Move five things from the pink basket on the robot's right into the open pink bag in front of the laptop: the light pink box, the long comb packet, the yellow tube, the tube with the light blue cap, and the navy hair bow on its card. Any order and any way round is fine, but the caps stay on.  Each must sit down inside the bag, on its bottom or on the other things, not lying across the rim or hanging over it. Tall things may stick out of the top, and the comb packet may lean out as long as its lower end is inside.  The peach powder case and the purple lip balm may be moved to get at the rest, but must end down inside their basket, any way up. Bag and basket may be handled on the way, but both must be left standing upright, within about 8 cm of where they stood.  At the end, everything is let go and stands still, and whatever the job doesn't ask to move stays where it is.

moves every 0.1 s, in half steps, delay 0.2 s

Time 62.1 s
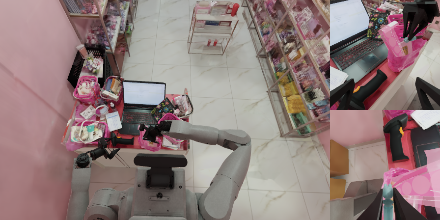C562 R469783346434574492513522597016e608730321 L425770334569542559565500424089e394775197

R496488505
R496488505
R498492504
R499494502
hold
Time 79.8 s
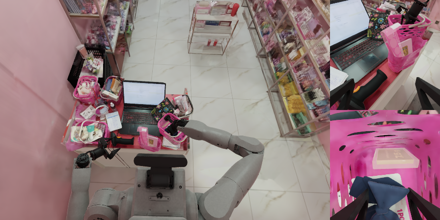C562 R518808376468591528570503572057e624729308 L425770334569542559565500424089e394775197

R490382520524500521490e530486469
R483386504522504520490
R483400484518508518490
R468410472520514519490
R459422468523518518490
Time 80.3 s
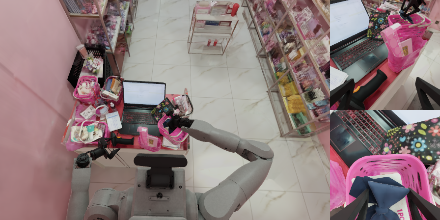C562 R514782379455577546571500570057e631726301 L425770334569542559565500424089e394775197

R451464452520520515490
R443494444516520513490
R453504457509512510490e475554498
R450506458511512509490e468562500
R450506458518520509490
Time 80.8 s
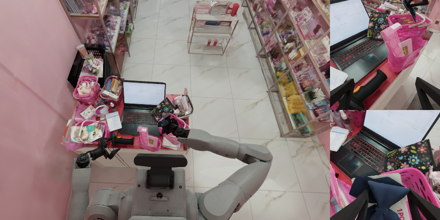C562 R504770370456560567583499556057e630732299 L425770334569542559565500424089e394775197

R454512459511514509490
R441514450509508510490
R452508463514516508490
R456508465513518510490e387728339
R465518464508514508490e391712334
